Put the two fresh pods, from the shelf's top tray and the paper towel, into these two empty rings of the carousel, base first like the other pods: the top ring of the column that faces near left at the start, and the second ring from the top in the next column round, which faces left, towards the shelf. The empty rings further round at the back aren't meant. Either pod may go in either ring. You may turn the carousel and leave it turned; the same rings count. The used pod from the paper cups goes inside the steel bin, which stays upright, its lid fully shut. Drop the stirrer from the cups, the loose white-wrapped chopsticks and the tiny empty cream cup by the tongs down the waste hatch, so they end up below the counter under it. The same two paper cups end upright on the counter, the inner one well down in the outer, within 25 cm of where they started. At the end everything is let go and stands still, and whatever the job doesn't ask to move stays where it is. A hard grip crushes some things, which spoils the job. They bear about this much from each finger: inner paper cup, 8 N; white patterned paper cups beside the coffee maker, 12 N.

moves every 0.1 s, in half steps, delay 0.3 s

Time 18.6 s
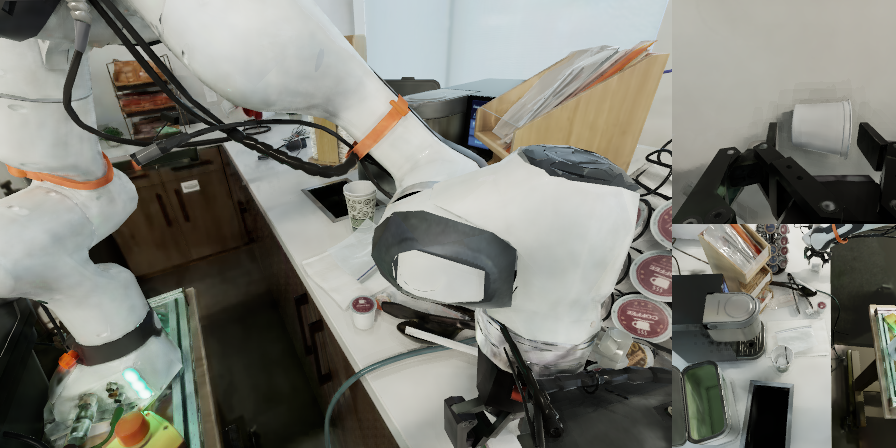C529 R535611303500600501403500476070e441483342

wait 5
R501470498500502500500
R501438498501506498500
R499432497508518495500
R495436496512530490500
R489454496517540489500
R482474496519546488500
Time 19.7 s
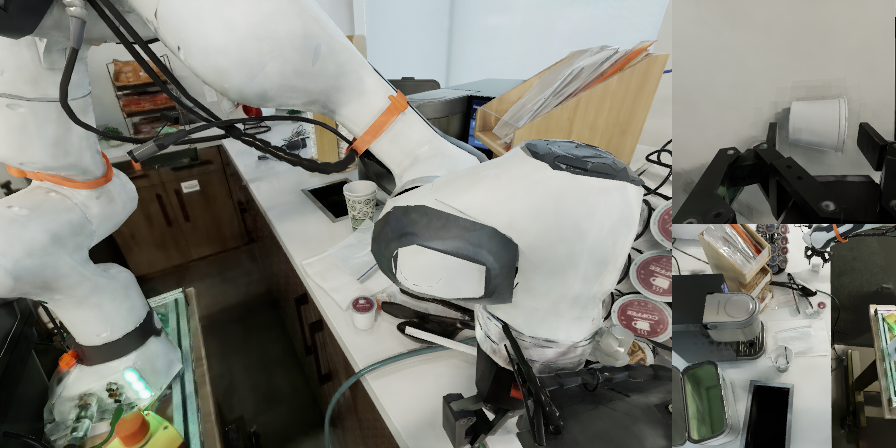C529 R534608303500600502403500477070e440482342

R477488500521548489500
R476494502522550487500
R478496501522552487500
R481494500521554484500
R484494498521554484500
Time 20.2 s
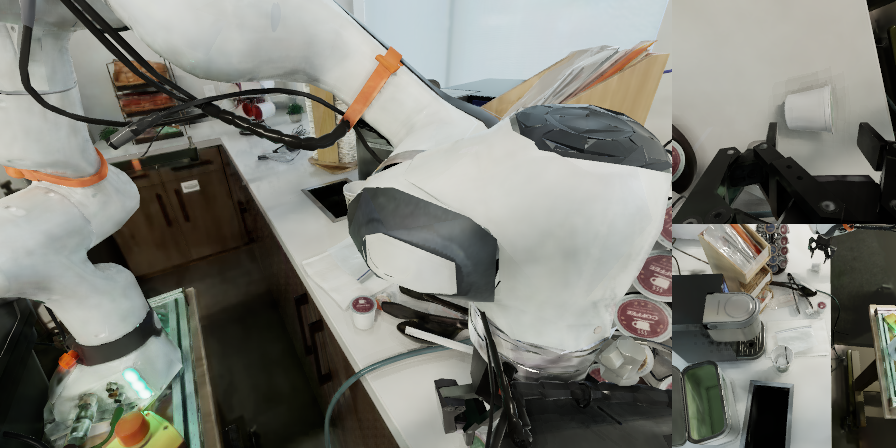C529 R533601302508599513400508500070e434479341

R484494498519554483500
R482494498519554483500
R482494498518554485500
R480494497520556486500
R478492496520556486500
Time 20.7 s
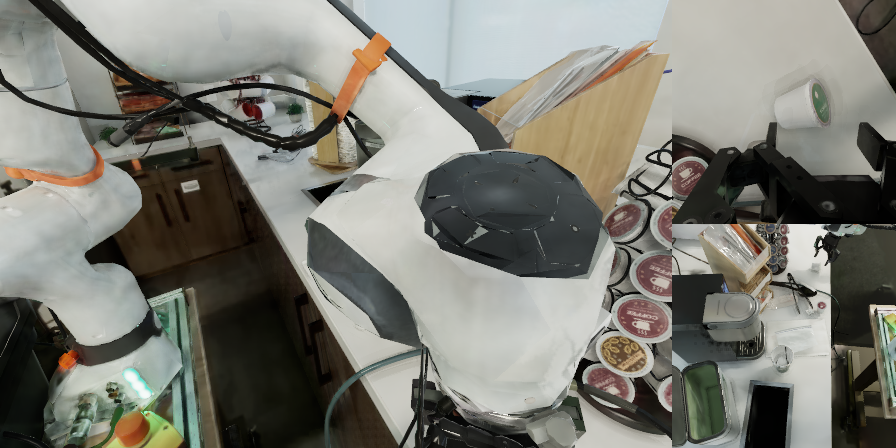C529 R530601302522594525406514531070e430477339

R479492494520554486500
R477494494519554488500
R475494493517554487500
R475494493517552487500
R473494492517552487500
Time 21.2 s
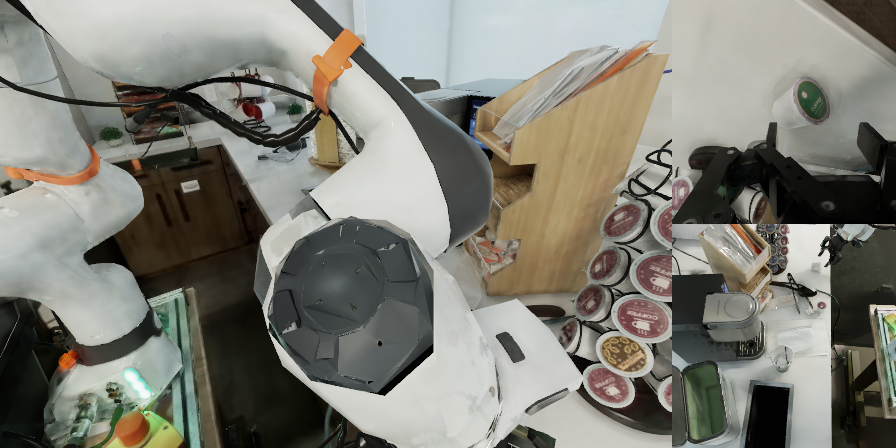C529 R528601302539587529423514562070e426475339

R472494490517550487500
R472496490517550487500
R470496489517550489500
R470496489519550490500
R468496488519548490500
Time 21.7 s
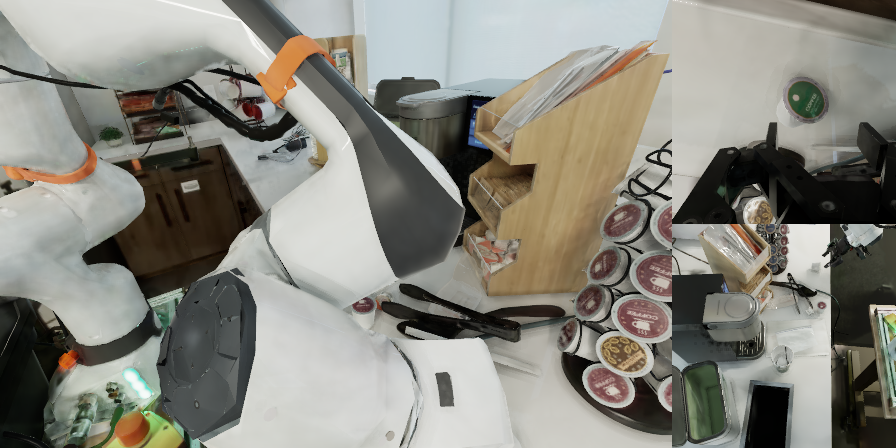C529 R526600301556578527448508585070e422473340

R474498490511534493500
R476498491503520499500
R481498493497510501500
R485498495497506503500
R487500495494504504500
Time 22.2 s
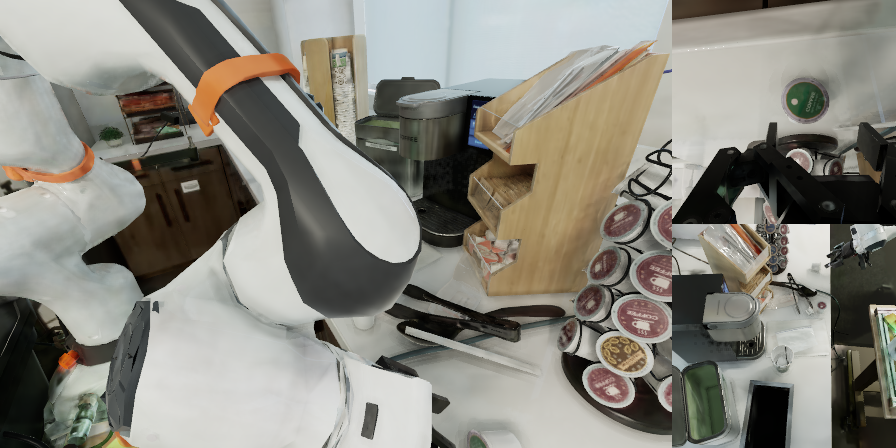C529 R524599300569570520472499596070e419472340

R485502495494504504500
R488502498
R492500499
R496500499
hold
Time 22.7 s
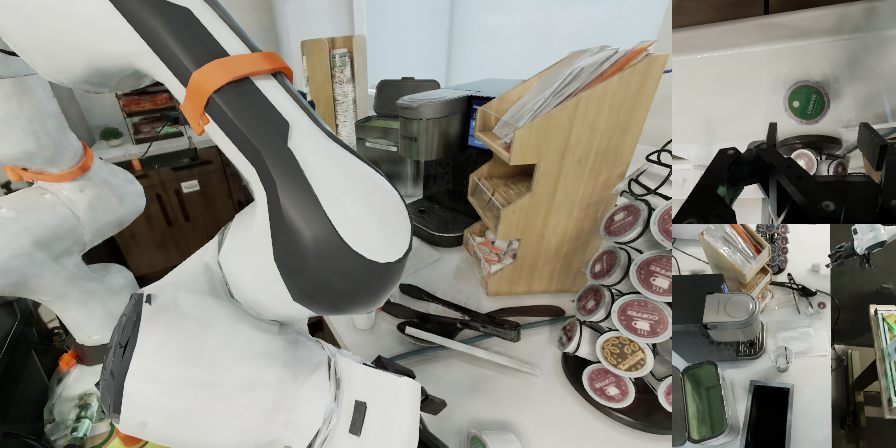C529 R522599300569570517476500597070e418471341

hold
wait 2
R513518500
R525534503
R535548504
R540556502
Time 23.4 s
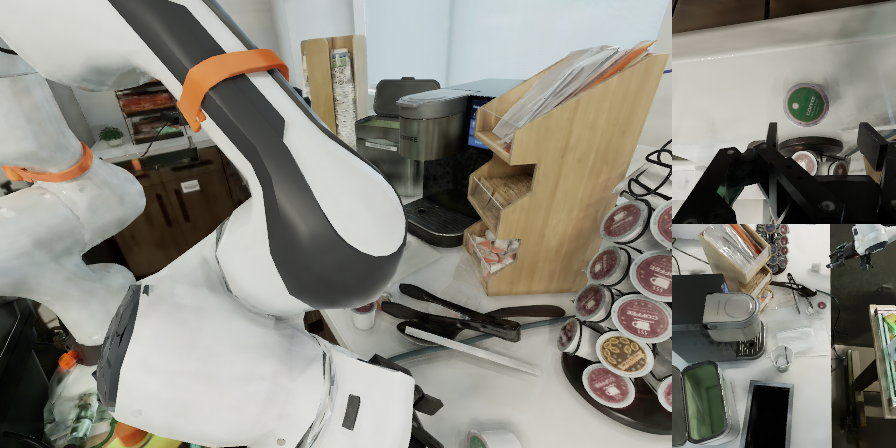C529 R521599300569571516477500597070e418471341

R543556499499496502500
R538546495
R537538492
R534532493
R532528494
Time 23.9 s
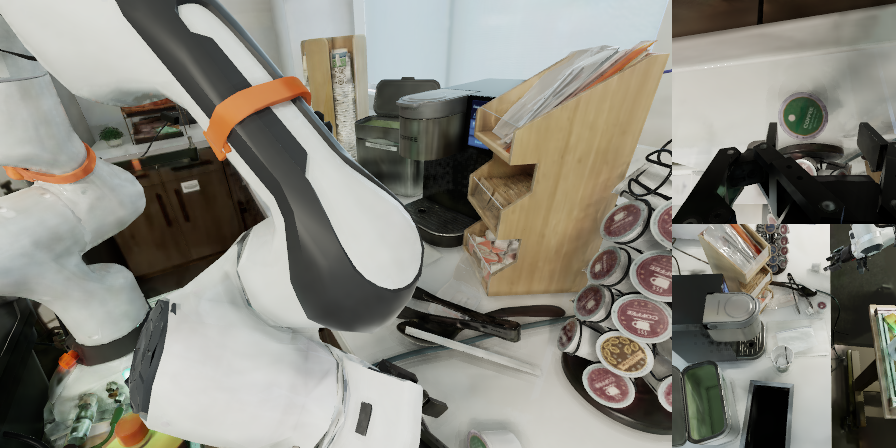C529 R524604301569571516477500597070e422473340

R531528496
R531528496
R531530496
R529528498
R527524497
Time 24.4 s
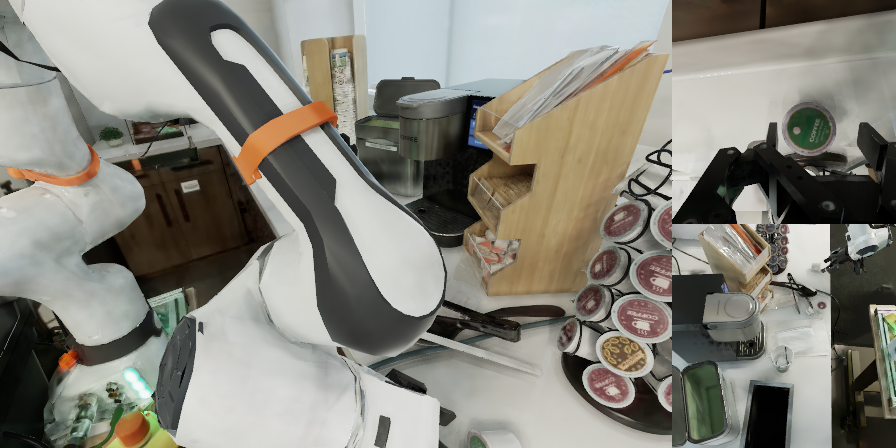C529 R527608301569571517477500597070e427475338

R522518497
R520514497
R518512496
R518510496
R516510497
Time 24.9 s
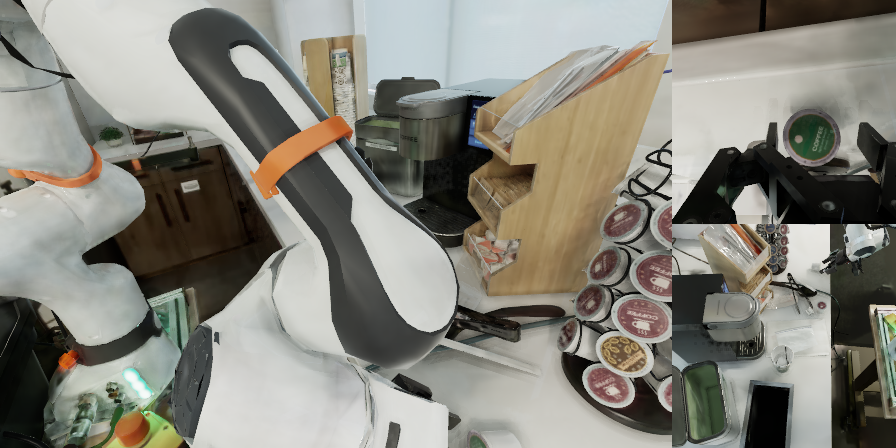C529 R528611301568571517477500597070e429477338

R511510498
R505506498
hold
hold
R498494499
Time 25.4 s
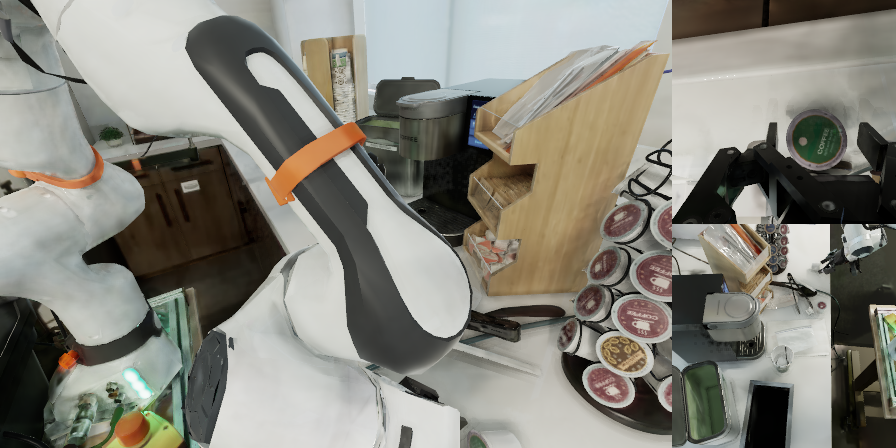C529 R530612301568571517476500597070e431478337

R499494502
R499494504
R499496504
R499496504
R497496501
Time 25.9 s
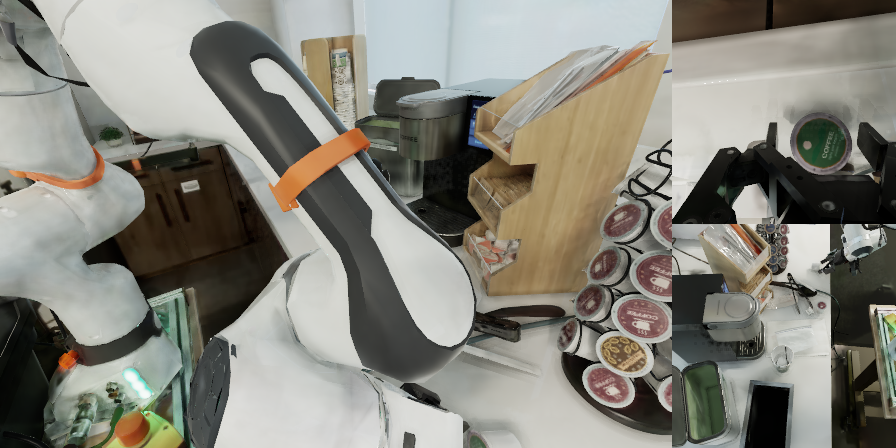C529 R531613301568571517476500597070e432478337

R497496501
R497496501
R497496501
R497496501
R497496501
R497498501
R495500502
R495500502
R495502502
R495500502502500501460
R497500501500500500460
R500500500500500500460
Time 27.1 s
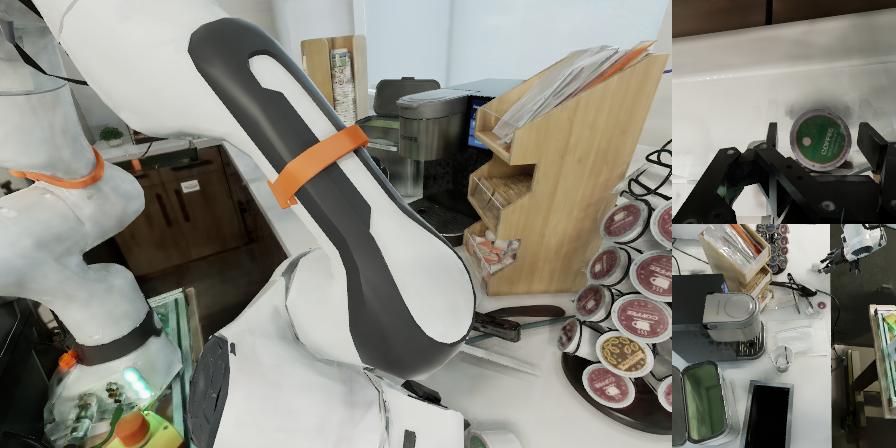C529 R531612301569571517476500597070e432478337

R500500500500500500460
R500500500500500500460
R500500500500500500460
R500500500500500500460
R500500500500500500460
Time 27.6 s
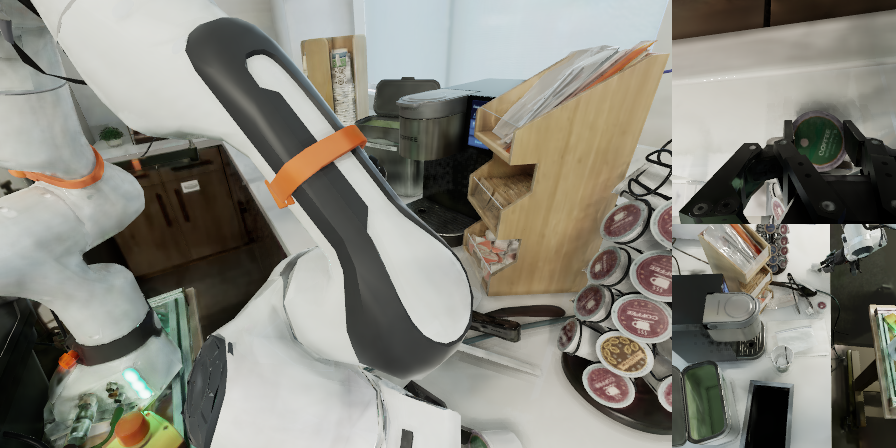C529 R530612301569571517476500597046e432478337

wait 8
R500464500
R500426500
R504396508499502508490
R502378513498504516490
R504382525497508526490
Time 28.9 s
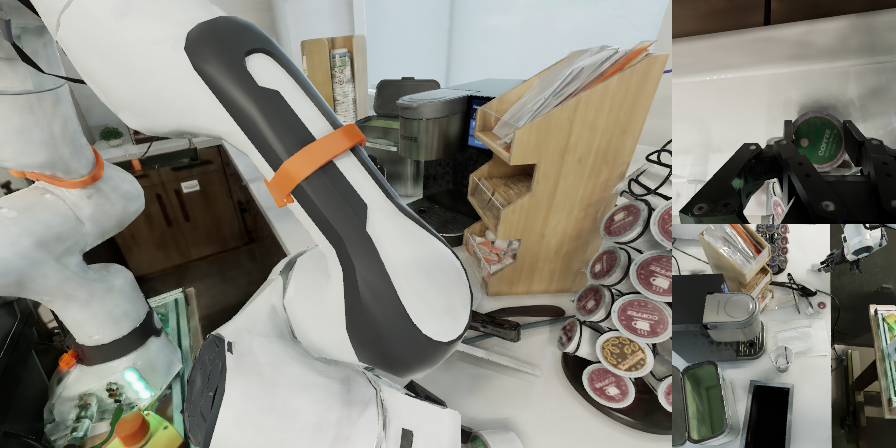C529 R531611301569570517476500597046e430477338

R502412524496510524490
R503426527492512527490
R502454518494512523490
R505454517492512529490
R508460513491512524490
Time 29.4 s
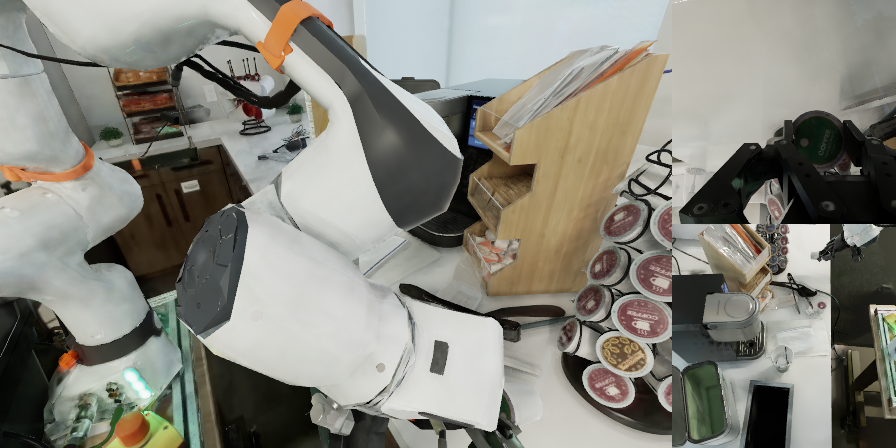C529 R533591304563576517477498597046e419471343

R515446518490514528490
R515450516492514523490
R520430526492516527490
R528414534495518532490
R535394538493522536490
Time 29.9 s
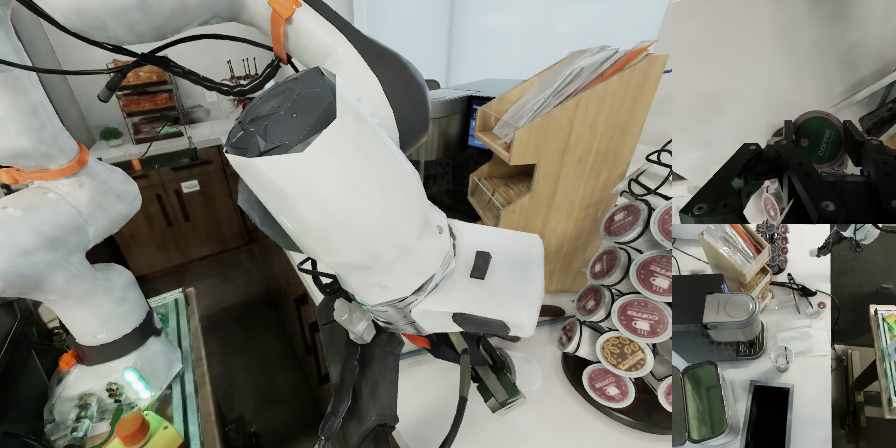C529 R533583308549586511482497598046e413469346

R543382541492524533490
R546378542492526529490
R548380543493528525490
R552380544494532517490
R556378546493534508490
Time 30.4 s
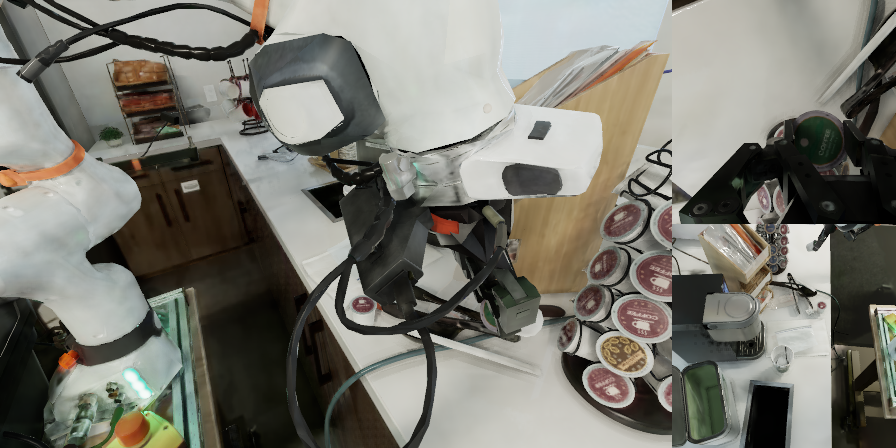C529 R535567316532595505491497600046e408468349

R560376547492538499490
R558374551492538493490
R562384546493538491490
R566396541493536489490
R565436519494526494490
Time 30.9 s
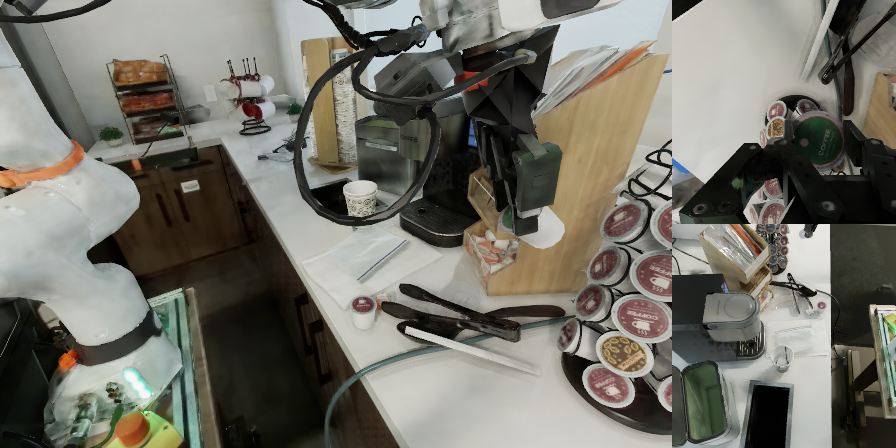C529 R541544327526597499509498600046e408468350

R563472502495518496490
R562500488496512501490
R559514483496508501490
R557514482495506502490
R553510483496506501490
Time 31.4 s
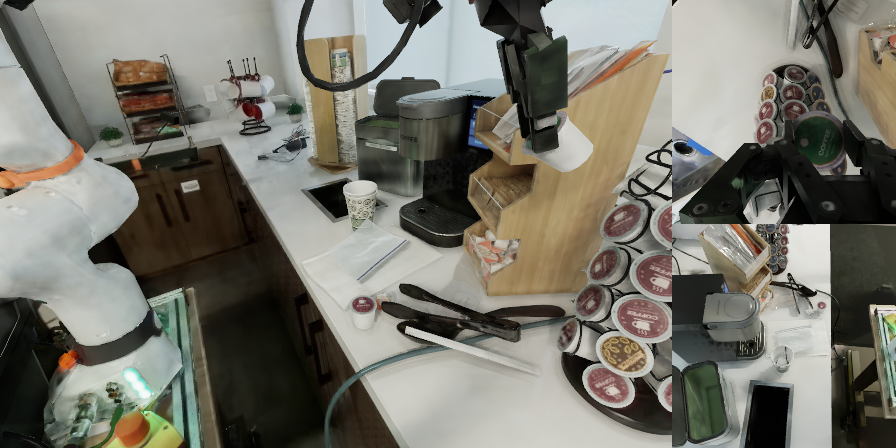C529 R548529334531595495524498597046e408468352

R550504484494506500490
R548502483494506500490
R546502485494506498490
R539500486494506498490
R534500487494506500490
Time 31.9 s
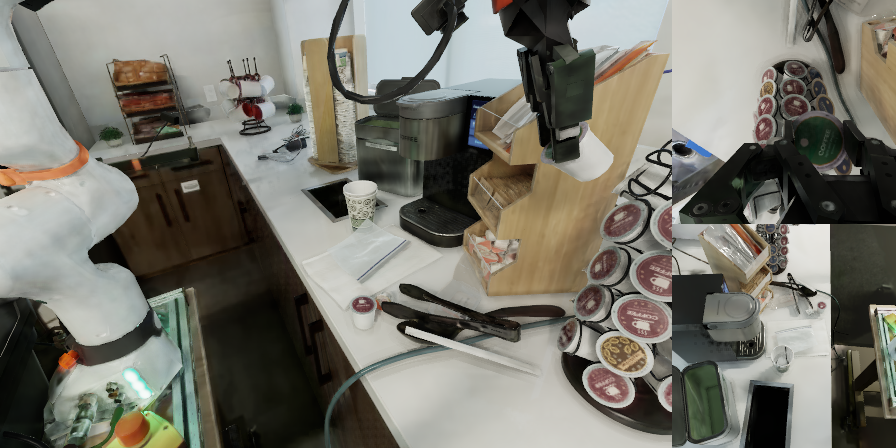C529 R553532333530595494525498597046e414469351

R532498488494506498490
R529498489494506498490
R527498489496506499490
R527498489496504501490
R526500492
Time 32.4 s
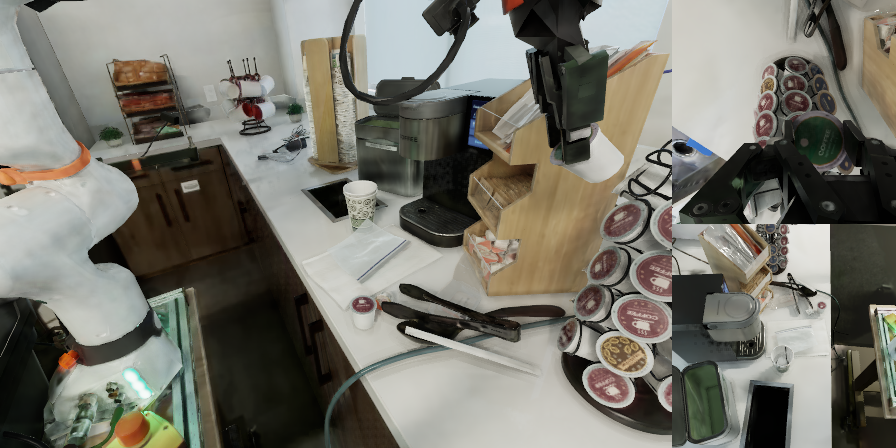C529 R554532333530595494525498597046e415469351

R520502497
R511502500
hold
R497498503
R493496502
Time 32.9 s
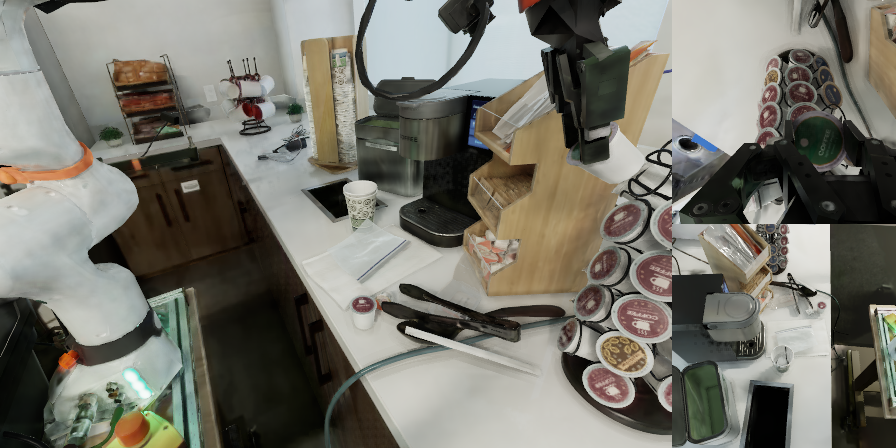C529 R558532331530595492527500596046e419470350

R493498502
R493498502
R494500500
R494500500
R494500500
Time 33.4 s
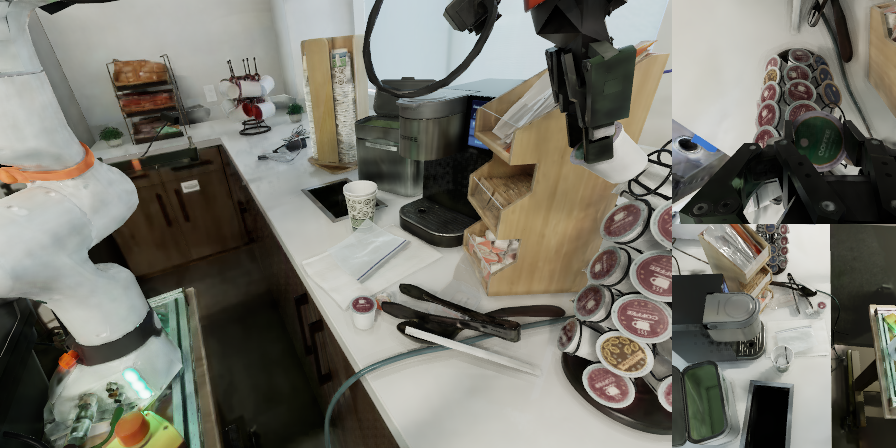C529 R559532331529595492527500596046e420471350

R494500500
R494500500
R494500500
R494502500
R496502501
R496504501
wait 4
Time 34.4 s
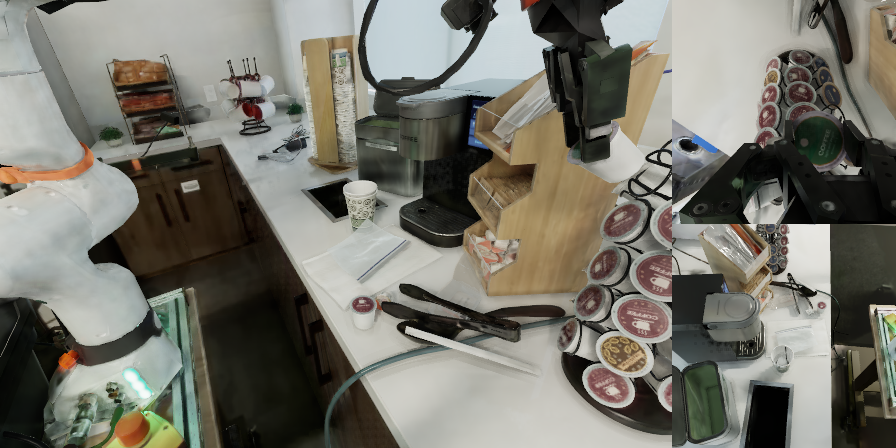C529 R558532331529595492527500596046e419471350

hold
R504498499
R514500497
R523502496
R527502495
R532504494
R538504495
R541504493
R545504493
R546506491
R544504490
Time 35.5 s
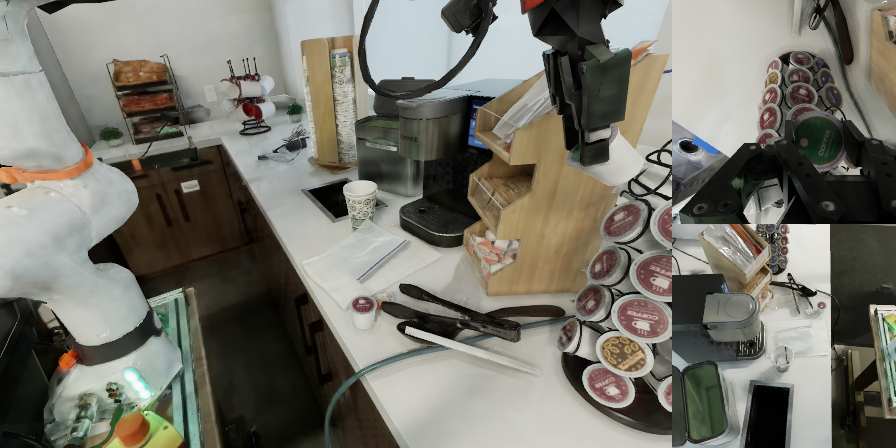C529 R558533331529595492527500596046e420471350

R539504493
R534502493
R529500496
R527498497
R525498496
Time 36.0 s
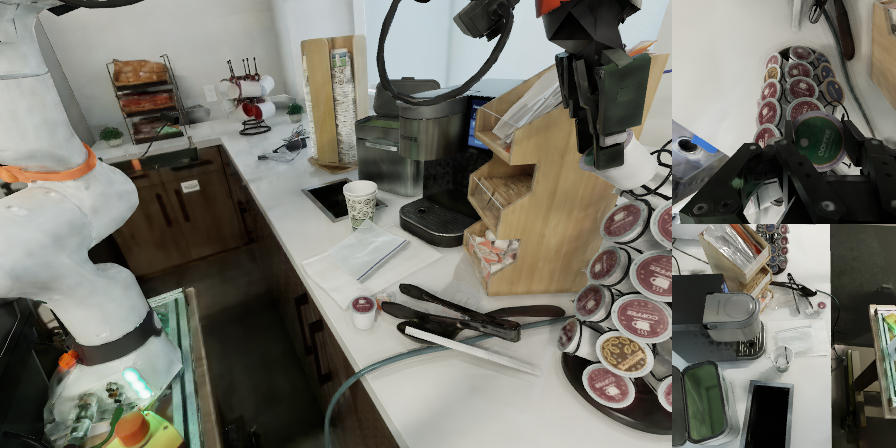C529 R561534330529595492527500596046e423472349

R523498496
R520500497
R516502497
R509502499
hold
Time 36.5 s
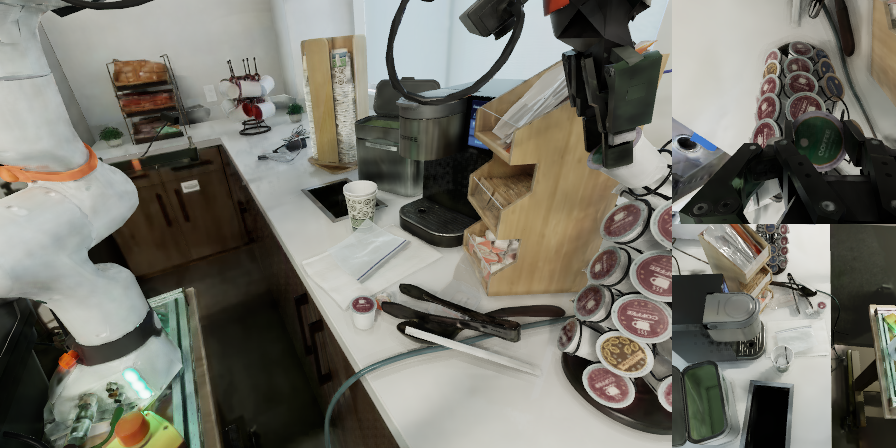C529 R563533330530595492528500596046e424473349

hold
R494498500
R493498502
R491498501
R491498501
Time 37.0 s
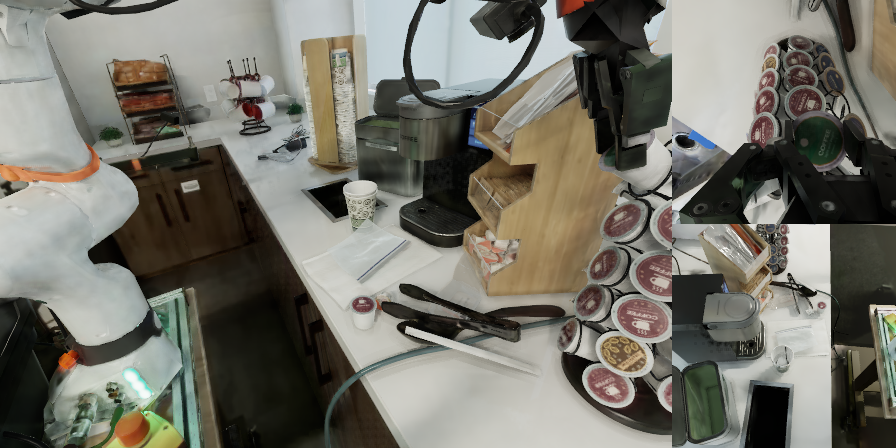C529 R565534330530595492527500596046e426474349

R493498502
R493498502
R493498502
R493498502
R496498501
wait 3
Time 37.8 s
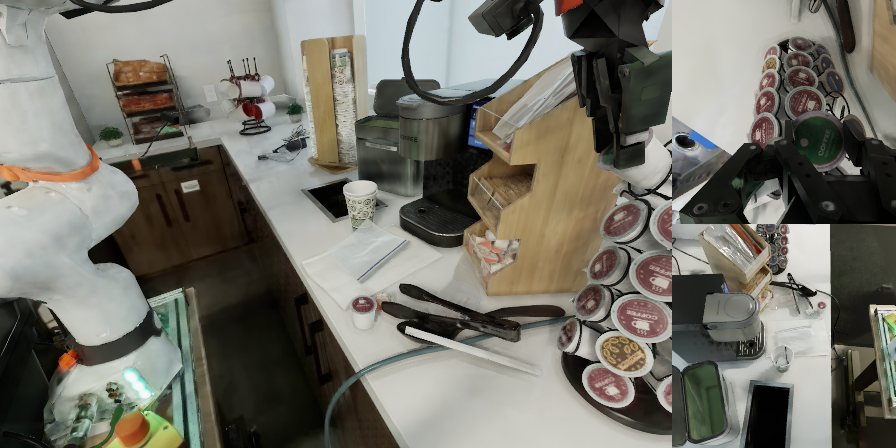C529 R565533330529595492527500596046e426473349

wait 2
R503510497498500493490
R510516497497500486490
R517520495494500481490
R519520494495502479490
R519518494496502482490
R519516494497504484490
R513510488498492487490
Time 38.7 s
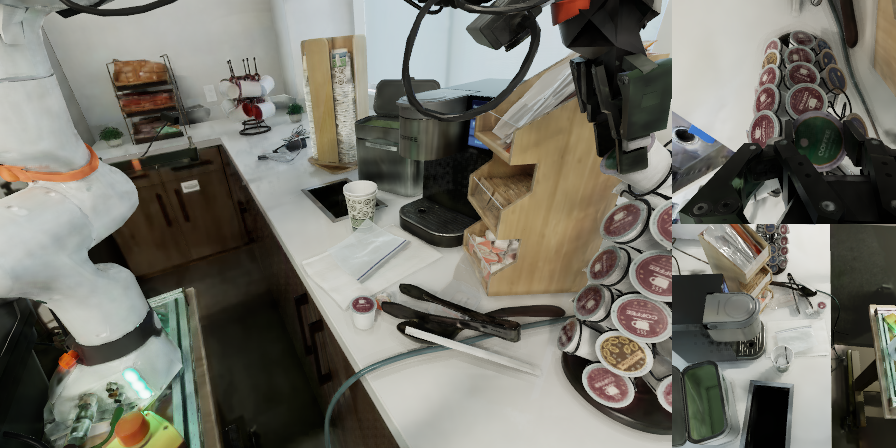C529 R566535329533594490526501597046e425473349

R509504482499480491490
R504500476500468494490
R503498474505464493490
R504496472506462494490
R506498472506460494490
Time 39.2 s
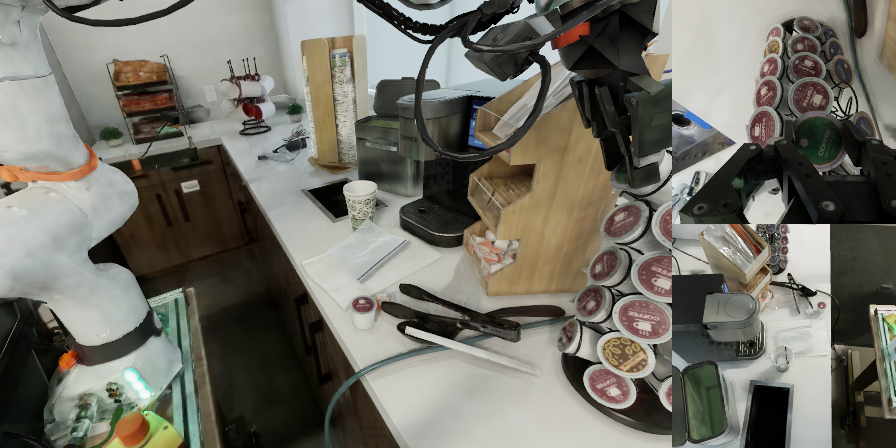C529 R568538328539592489522502597046e424473349

R508498484505472493490
R511498487506474494490
R513498492506474496490
R513498492506474496490
R517500489505474498490
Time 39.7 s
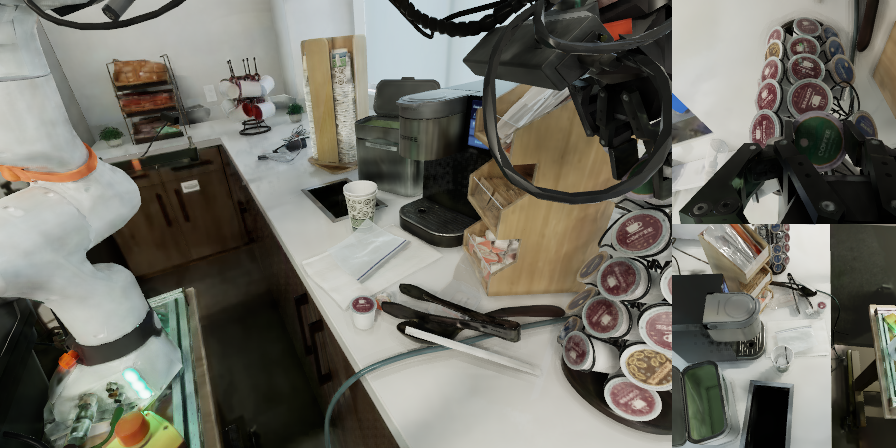C529 R567538322541591498498502600046e424473347

R520498486507472498490
R522500487507474498490
R523500489509480499490
R524502494507488498490
R523502500507494498490
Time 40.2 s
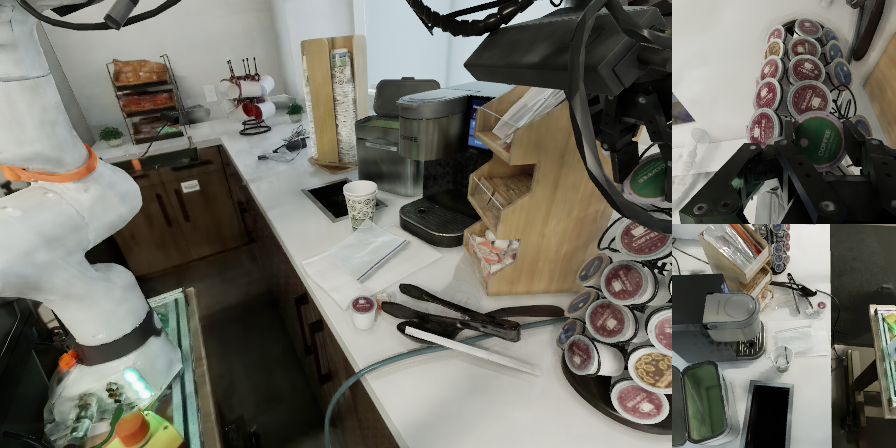C529 R567537320541591505482503598046e424473346

R522502504507498498490
R519500505509498499490
R519500505509498499490
R519500500507500498490
R515500499
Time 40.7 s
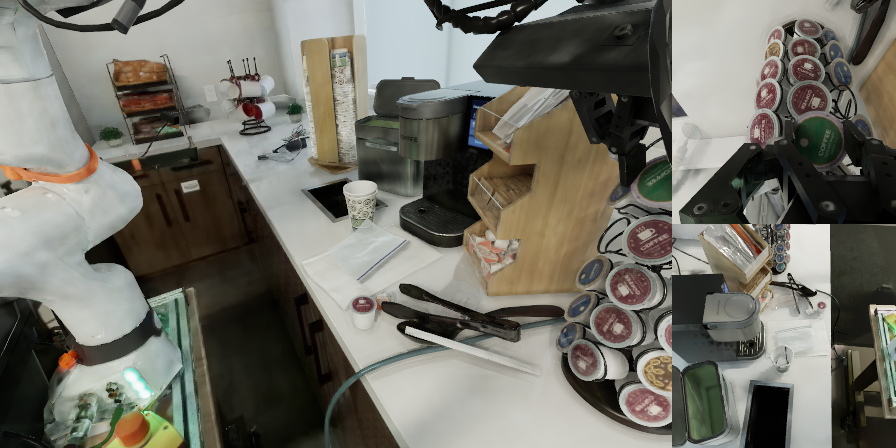C529 R567537318540591507476503597046e425473345

R509498499
R504498499
hold
R499498504
R499498504
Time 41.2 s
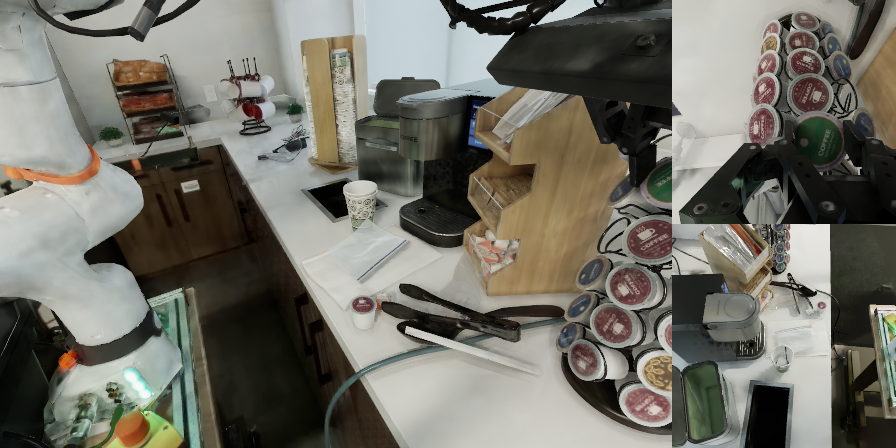C529 R570538318541591510476500597046e428475344

R497498503
R497498503
R497498503
R497498503
R497498503
R497498503
R497498503
R497500503
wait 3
R497502501500500500521
R497502501500500500521
R497502501500500500521
R497502497500500500514
R496502494500500500505
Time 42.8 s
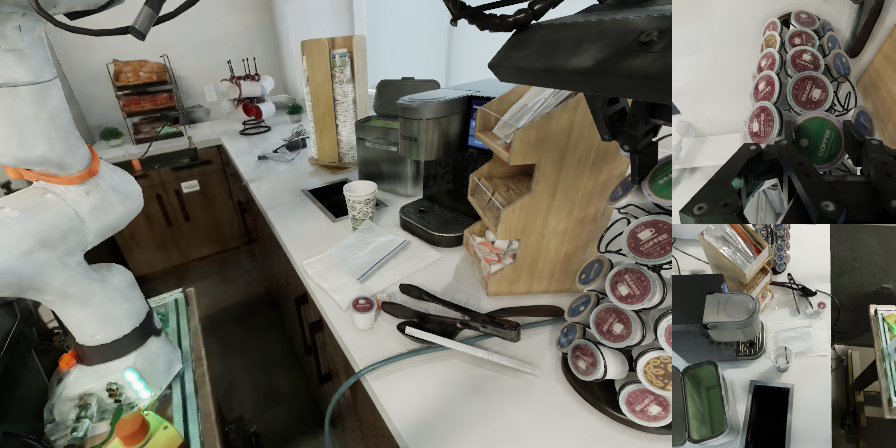C529 R570537319541591510476500597046e428475344

R496502492
R496502492
R498502493
R498500493
R499500496
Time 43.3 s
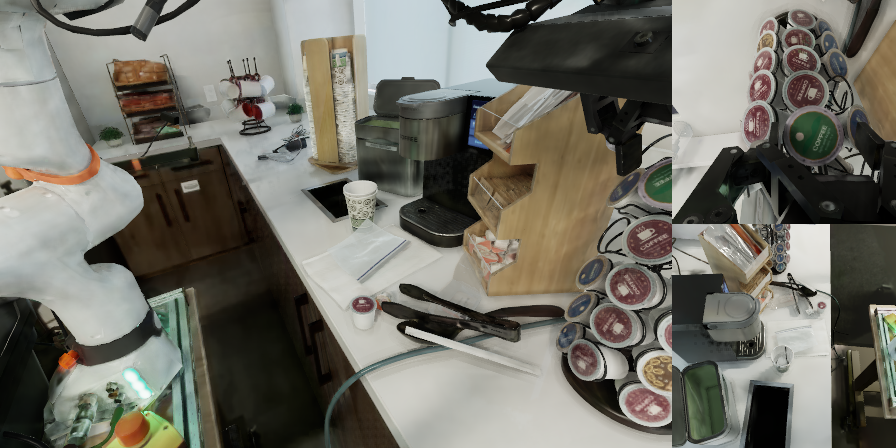C529 R570537320541591511475499597067e428475344

hold
hold
R479484494
R455466490
R432466495500504500500
